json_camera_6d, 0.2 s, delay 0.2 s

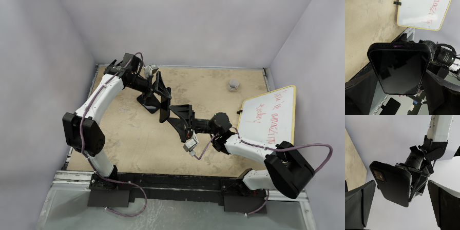R -7 1 719, -99 -10 -8, 12 -49 -86, 88. L -36 -64 771, 86 28 43, 51 -41 -76, 75. Camera 910, -1 -49 -87
{"right": {"position": [-0.007, 0.001, 0.719], "rotation": [-0.044, 0.863, -0.503, 0.121, -0.495, -0.861], "gripper": 0.088}, "left": {"position": [-0.036, -0.064, 0.771], "rotation": [0.035, -0.869, 0.494, 0.506, -0.411, -0.759], "gripper": 0.075}}

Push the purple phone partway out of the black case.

{"right": {"position": [-0.007, 0.001, 0.719], "rotation": [-0.042, 0.864, -0.502, 0.120, -0.495, -0.861], "gripper": 0.088}, "left": {"position": [-0.017, -0.058, 0.779], "rotation": [0.024, -0.872, 0.489, 0.571, -0.390, -0.723], "gripper": 0.034}}
